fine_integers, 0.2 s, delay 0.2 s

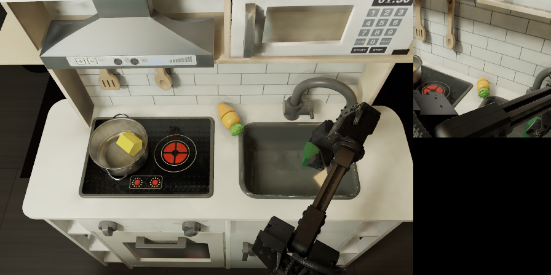R 342 -177 47, 8 33 -94, -97 26 0, 37. Camera -5 16 727, 50 2 -86, -4 -100 -5
34221,-17708,4743,-17395,22602,3079,3709

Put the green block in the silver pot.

34379,-15938,4913,-17540,22252,2970,2008
